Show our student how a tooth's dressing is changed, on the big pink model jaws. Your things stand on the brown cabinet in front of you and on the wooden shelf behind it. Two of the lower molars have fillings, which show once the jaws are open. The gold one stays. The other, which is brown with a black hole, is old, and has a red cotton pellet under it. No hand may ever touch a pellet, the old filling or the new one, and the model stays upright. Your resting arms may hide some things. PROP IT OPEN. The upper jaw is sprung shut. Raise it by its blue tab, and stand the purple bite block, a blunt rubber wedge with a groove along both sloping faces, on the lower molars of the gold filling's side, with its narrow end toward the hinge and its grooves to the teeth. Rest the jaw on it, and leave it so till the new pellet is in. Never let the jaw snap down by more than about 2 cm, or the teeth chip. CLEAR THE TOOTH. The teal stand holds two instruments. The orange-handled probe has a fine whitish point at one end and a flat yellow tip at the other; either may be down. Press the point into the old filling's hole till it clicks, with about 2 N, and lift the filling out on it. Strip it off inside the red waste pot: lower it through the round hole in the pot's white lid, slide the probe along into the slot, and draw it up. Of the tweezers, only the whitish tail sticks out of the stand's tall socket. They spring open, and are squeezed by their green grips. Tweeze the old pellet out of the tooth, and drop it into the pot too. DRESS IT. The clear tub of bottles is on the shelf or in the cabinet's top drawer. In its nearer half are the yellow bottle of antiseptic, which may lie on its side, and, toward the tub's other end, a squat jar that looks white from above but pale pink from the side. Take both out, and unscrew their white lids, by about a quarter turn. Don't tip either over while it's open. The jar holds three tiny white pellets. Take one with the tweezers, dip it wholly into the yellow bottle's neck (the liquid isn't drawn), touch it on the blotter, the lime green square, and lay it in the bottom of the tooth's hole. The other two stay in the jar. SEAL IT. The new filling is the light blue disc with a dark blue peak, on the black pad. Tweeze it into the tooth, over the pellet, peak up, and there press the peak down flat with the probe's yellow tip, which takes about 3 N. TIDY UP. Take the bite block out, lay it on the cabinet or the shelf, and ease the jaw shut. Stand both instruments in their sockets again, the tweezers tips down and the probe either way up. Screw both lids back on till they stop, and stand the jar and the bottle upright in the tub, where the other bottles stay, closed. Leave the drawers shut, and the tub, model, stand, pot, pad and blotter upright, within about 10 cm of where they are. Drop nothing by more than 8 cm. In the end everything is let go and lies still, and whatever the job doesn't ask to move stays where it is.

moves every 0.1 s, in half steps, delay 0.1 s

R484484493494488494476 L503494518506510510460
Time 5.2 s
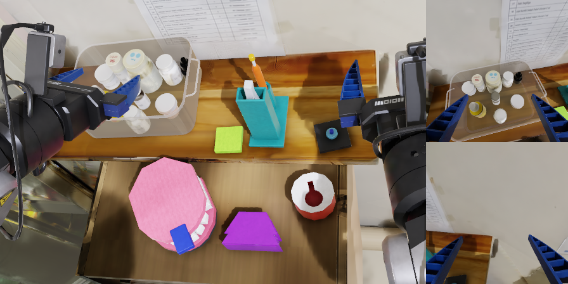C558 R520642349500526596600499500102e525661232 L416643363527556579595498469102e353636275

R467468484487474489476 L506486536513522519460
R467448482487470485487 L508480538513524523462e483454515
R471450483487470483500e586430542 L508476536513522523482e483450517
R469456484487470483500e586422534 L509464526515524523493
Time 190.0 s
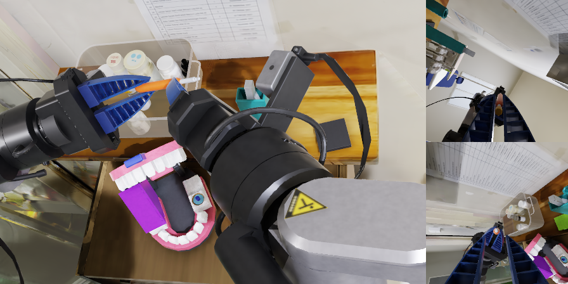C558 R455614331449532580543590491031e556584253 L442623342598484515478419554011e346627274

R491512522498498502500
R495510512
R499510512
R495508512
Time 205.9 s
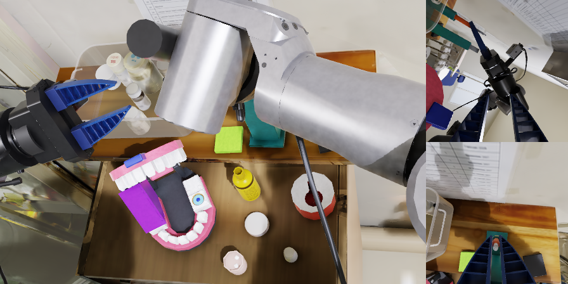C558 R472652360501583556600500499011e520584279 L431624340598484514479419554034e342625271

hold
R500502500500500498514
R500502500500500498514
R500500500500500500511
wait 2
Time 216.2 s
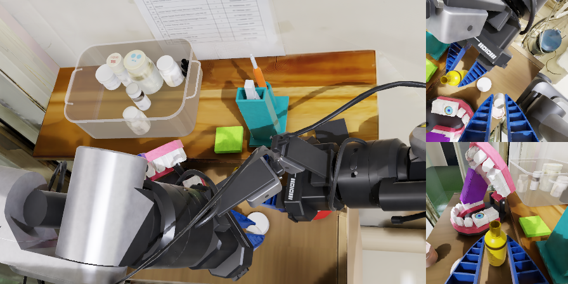C558 R460675327407530519520500598031e546610265 L466662303532592521555500417018e381593296

L484476551500478500490
L490480549500480500490e500472494
L491484553500478500490e504472496
L489486553502480500490
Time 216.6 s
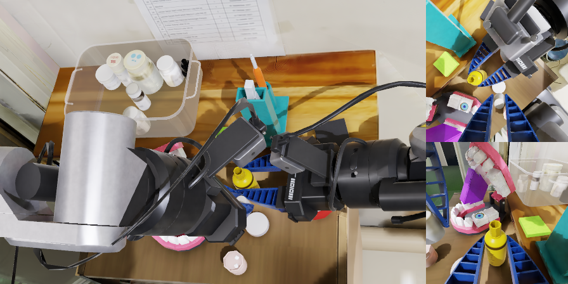C558 R460675327407530519520500598031e546610265 L464659313528593525568500427018e380589296

L494492534502486500490
L493500528500488500490
L495506526500490500490
L495508522500492500490e504488498
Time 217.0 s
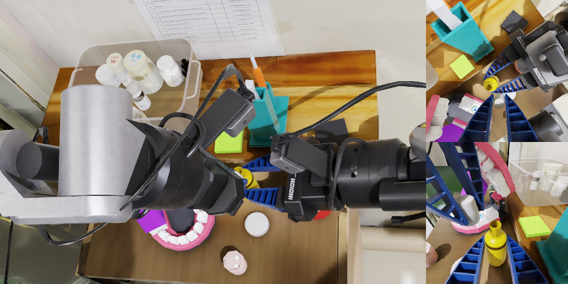C558 R460675327407530519520500598031e546610265 L462658321525592529575500434018e381588295

L499508516500494500490e504486498
L497502518500494500490
L497502516500494500490
L499504514500494500490
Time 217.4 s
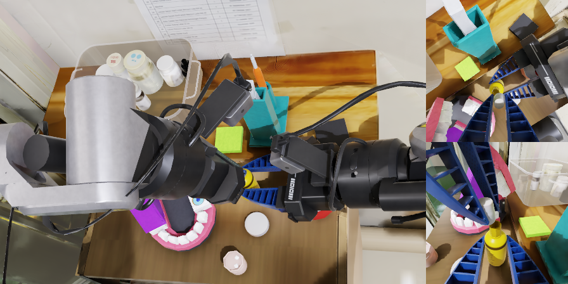C558 R460675327407530519520500598031e546610265 L462659324524592530578500437018e382587295

L499506512
L498504508
L498502504
Le502490498
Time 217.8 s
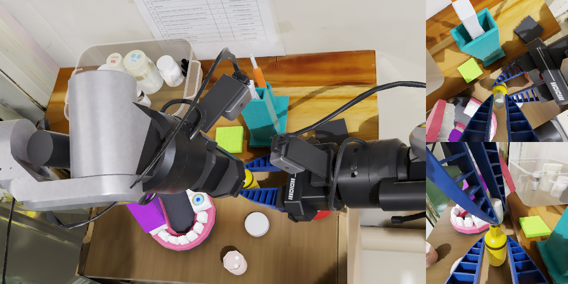C558 R460675327407530519520500598031e546610265 L461660326523592530579500439018e382587296

Le502490498
L500496502
hold
hold
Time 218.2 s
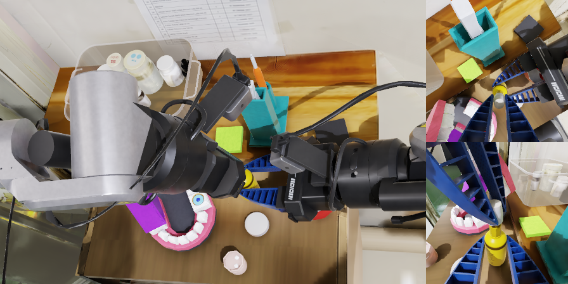C558 R460675327407530519520500598031e546610265 L461660326523592530579500439018e382586295

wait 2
L498502500498498498490
L494506500496498496490
L494506500
hold
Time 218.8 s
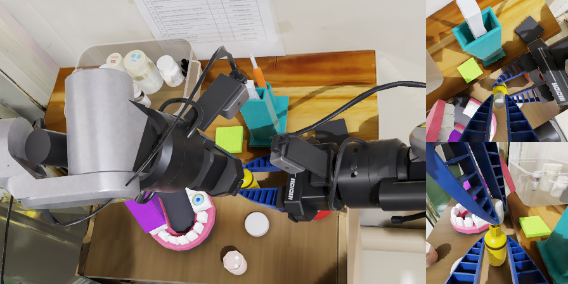C558 R460675327407530519520500598031e546610265 L461660327524592529580498440018e381586295

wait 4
L502502500
L502504500498500502490
L500506500
L500508500
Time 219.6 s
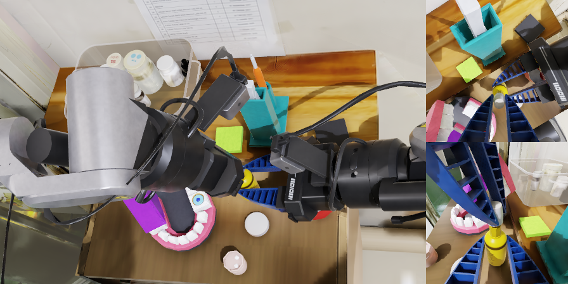C558 R460675327407530519520500598031e546610265 L461661326524593528580497440018e381587295

L500510500
L500512500
L498510500
L498506500
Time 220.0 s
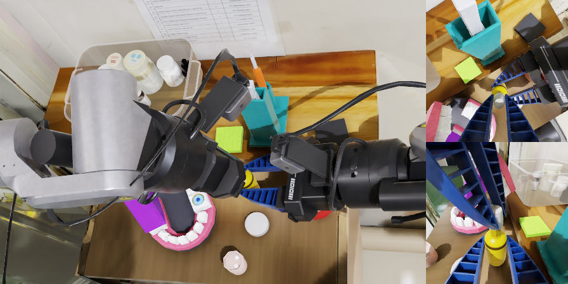C558 R460675327407530519520500598031e546610265 L461662326524593528580497440018e382587296

L498504500
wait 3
L498508500
L498514500
L498516500
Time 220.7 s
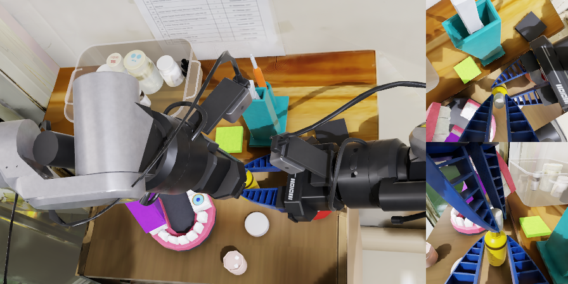C558 R459675327407530519520500598031e546610265 L461664326524593528580498440018e382588296

L498516500
L498510500
R500500500500496498490 L498504502500516500490
R500500500500494500490 L500504502500534500490
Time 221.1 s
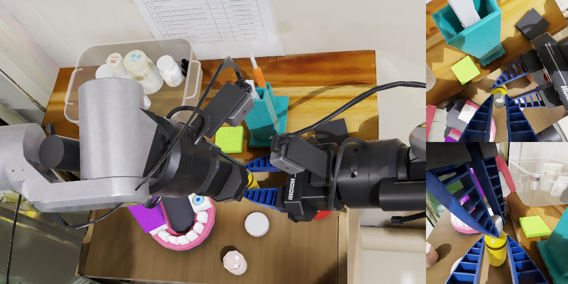C558 R460675327407530519520500598031e546610265 L461666326525593528578498437018e382589296

R500500502502492500490 L498502502500536500490
R500500500500492500490 L498500500498536500490
R500500500500492500490 L498500502498536498490
R500500500500492498490 L498500502500536498490
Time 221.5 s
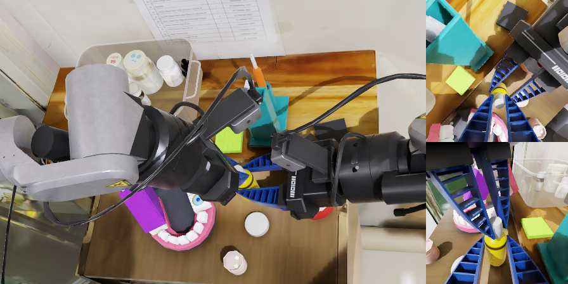C558 R459675327406530514515500599031e544611267 L461666326531593519557498418018e379591296

R500500502500492498490 L498500502500536500490
R500500502500492500490e488512507 L500498502500536500490
R500500502500492500490e488514505 L500498502500536498490
R500500500500494500490 L500498502500538498490e502526504
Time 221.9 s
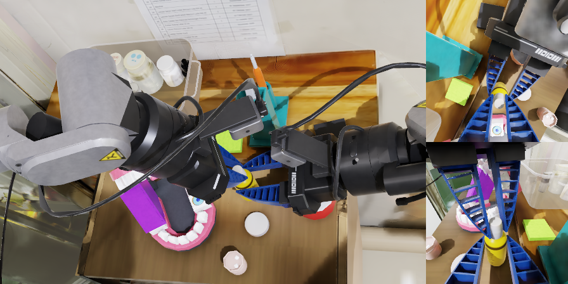C558 R459675327405530508509499600031e541612269 L461666326536593510531498405018e377594296

R502500500500494500490 L500498502498538500490e508524504
R502500500500492500490 L502500502498536500490
R500500502500492500490 L500498504500536500490
R500500500500492498490 L500498502500536500490
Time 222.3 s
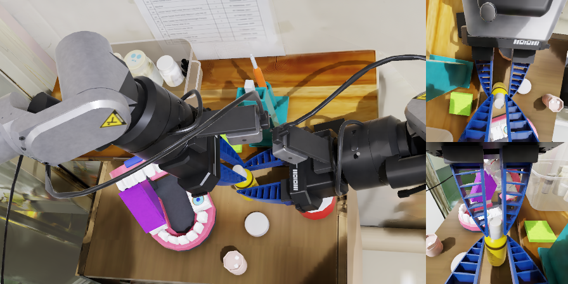C558 R459675327405530504504499600031e538614270 L461666326537593499502498400018e379598297

R502500500500492498490 L500498502500536500490
R502502500500492500490 L502500502500538500490
R500502500500492500490 L500500502498536500490
R500502498500492500490 L500500502498536500490
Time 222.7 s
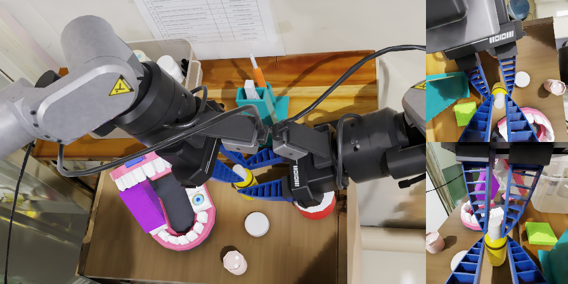C558 R459675327405530499499499600031e534616272 L461666326535593488473498404018e385599297

R500500498500492498490 L500498502500538500490e536490502
R502500500500492498490 L500498502500538500490e540486500
L500498502500538500490
L502500502500538500490
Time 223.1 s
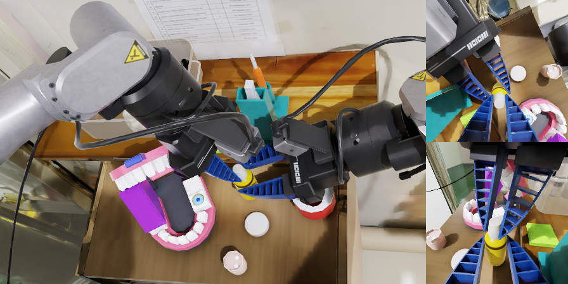C558 R460675327405530495494499600032e529618274 L461666327530593478447498415019e392599298

L502498500500520500490
L504498500
hold
hold
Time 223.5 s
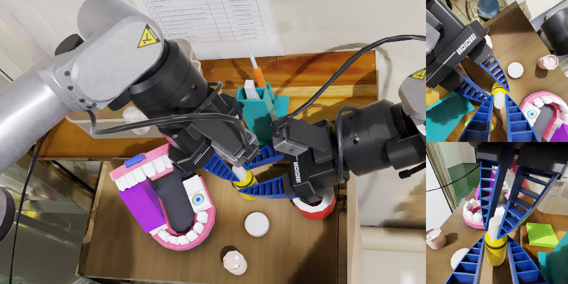C558 R460675327405530494494499600031e529618274 L461667327527593474437497423018e398599298

hold
R498500498500500500520
R498500498500500500520
R498500498500500500516
hold
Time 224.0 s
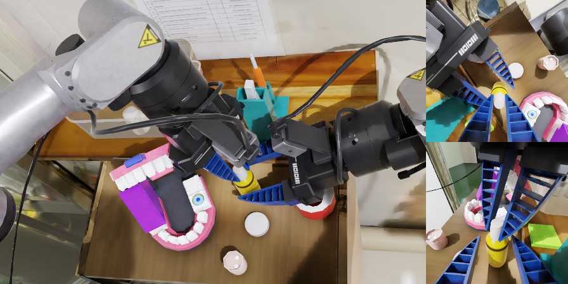C558 R459675326405530494493499600049e529618274 L461667327527593474437497423018e398599298

hold
hold
hold
R526492503
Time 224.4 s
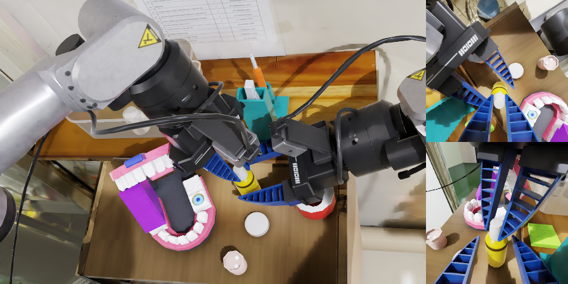C558 R459675326405531494493499600050e529618274 L461666327527593474437497423018e398599298

R550484504
R540492508 L496470500500498500490
R512500503 L492440500500494500490
L490424502500492500490e486440495
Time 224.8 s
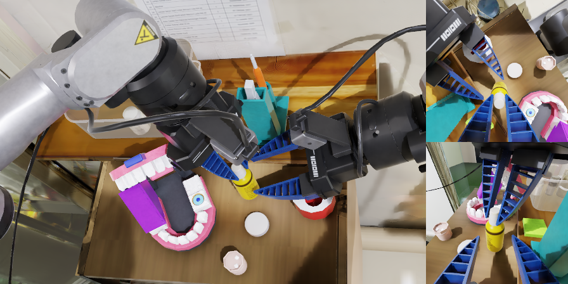C558 R466672327405531494494499600050e530617274 L460663327527593475437497422018e397597298

L492452500e492450494
L482456505502488502490
L474444503500480502490
L472430505502478500490
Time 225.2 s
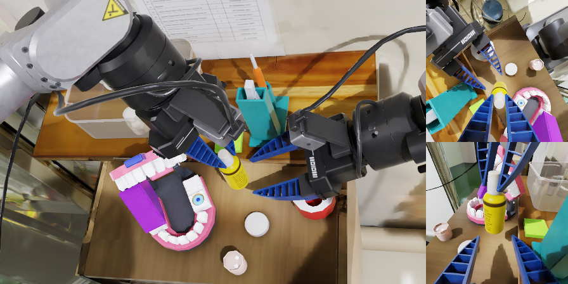C558 R465672327405531494493499600050e530618274 L458651327529593477444497417019e394588296

L484454501502488500490
L482454501500488500490e481456487
L476444499498480500490e477448481
L466432510502476502490
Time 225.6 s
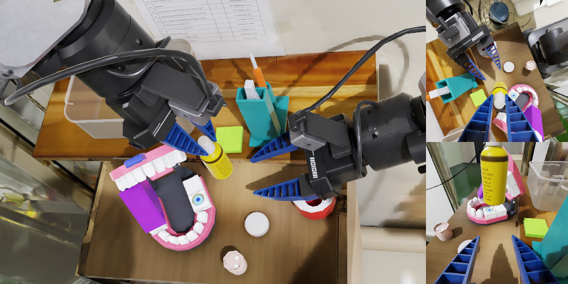C558 R465673327405531494493499600050e530618274 L455639327532593480454497411019e389581294

L478458503500486502490
L476460505500482502490
L466450508500472502490
L464448510500476500490
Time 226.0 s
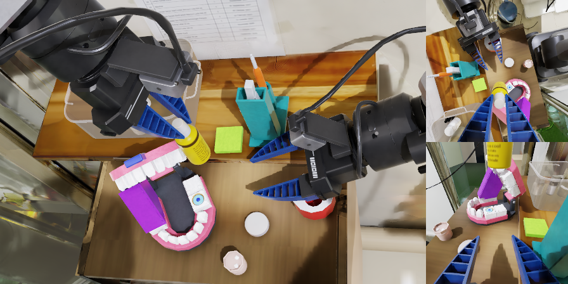C558 R465673327405531494493499600050e530618274 L449629328534593486468498405019e384574291

L459462514500472500490
L449468523500462500490
L441480529500462500490
L441496531500462502490
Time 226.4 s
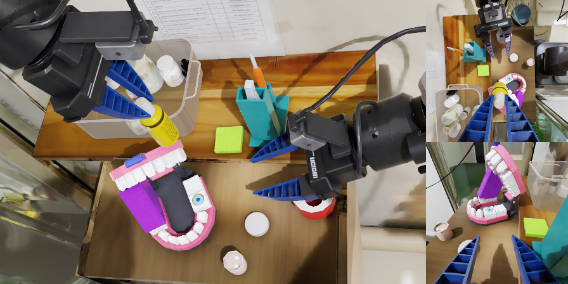C558 R465673327405531494493499600050e530618274 L441620332537593495491498400019e376569287

L440514535500462502490
L440522537500462502490
L461518522500476502490
L463522522500480500490
